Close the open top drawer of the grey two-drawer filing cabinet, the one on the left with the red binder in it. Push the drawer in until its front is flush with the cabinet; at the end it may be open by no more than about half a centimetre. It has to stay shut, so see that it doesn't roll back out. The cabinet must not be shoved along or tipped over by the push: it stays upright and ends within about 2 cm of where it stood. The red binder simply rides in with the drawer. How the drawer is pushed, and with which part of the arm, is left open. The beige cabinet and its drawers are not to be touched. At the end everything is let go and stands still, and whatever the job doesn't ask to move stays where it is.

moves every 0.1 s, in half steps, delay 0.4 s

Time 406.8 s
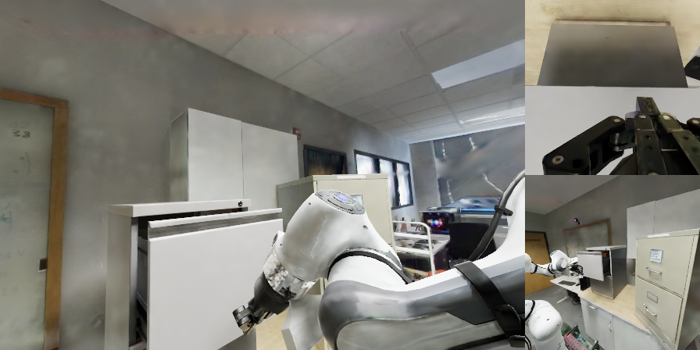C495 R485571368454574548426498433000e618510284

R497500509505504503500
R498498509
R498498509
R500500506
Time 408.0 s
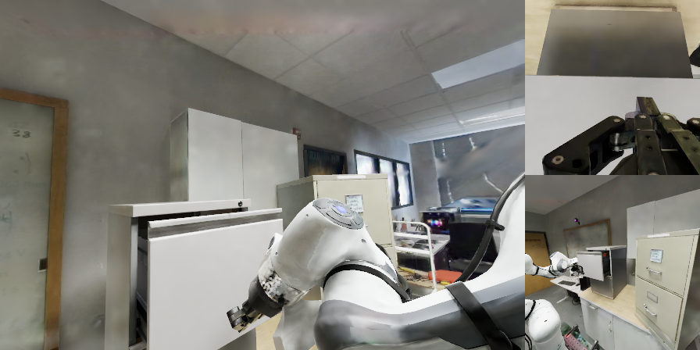C495 R483570371453571553425500434000e613510283

R443500555
R435500555
R425498558
R421496563
R416496569496496499500
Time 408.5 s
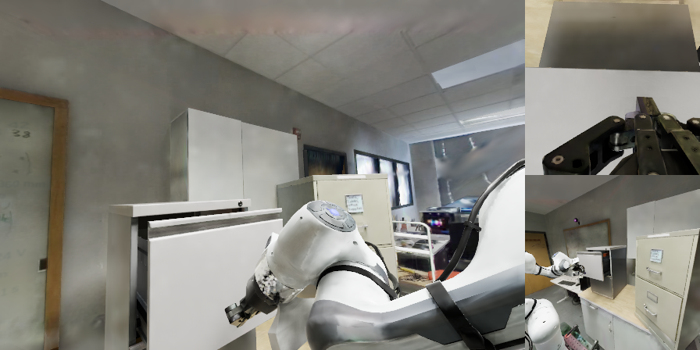C495 R479571378454569555424501435000e607508285

R412494576494496502500
R417492571494496502500
R413492574493498504500
R413490574493498504500
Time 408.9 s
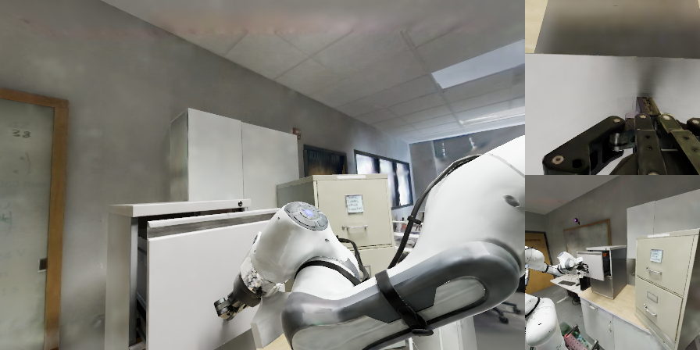C495 R472571386455570555424503435000e597504293

R421490570493498504500
R425486564493496504500
R434484557493496504500
R442482549493498506500
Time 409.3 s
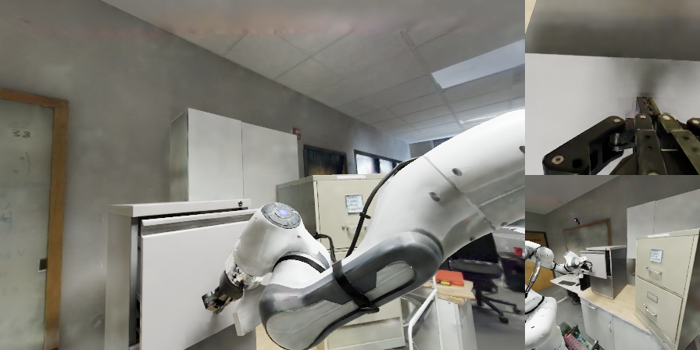C495 R463572395455570556424503435000e588502302

R455482537495498506500
R462480528495498504500
R468480524
R471478521
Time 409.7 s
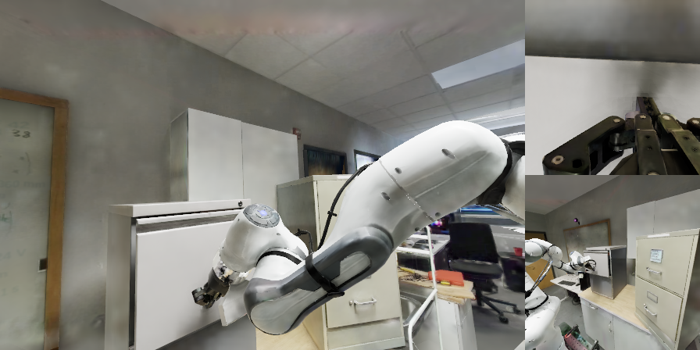C495 R456573402455571555425503434000e582501311

R475478520
R477476521
R477476521
R482476518
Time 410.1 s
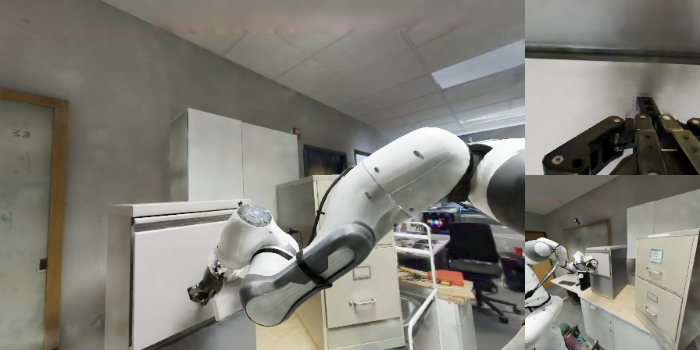C495 R452573406454571553425501433000e580501318

R484476517
R486476517
R490476516
R491474513
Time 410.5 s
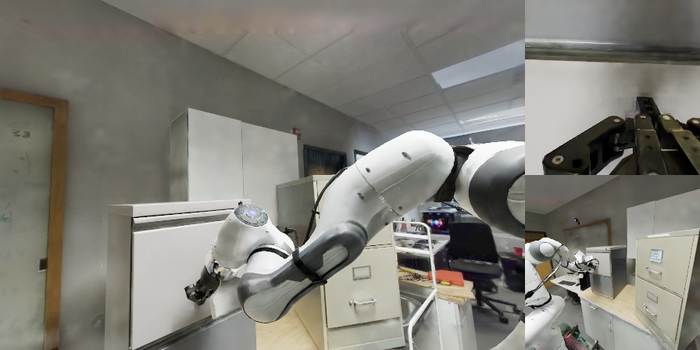C495 R450573407453571553426500433000e579501321

R495474512
R495474512
R495474512
R495474512
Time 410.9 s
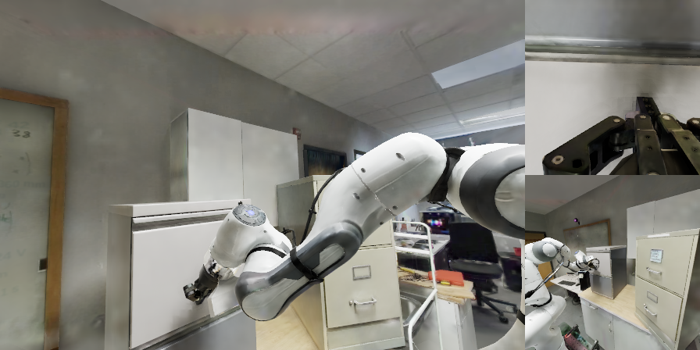C495 R449573408452571552426500433000e578501323

R495476512
R497478511
R498484509
R500486508
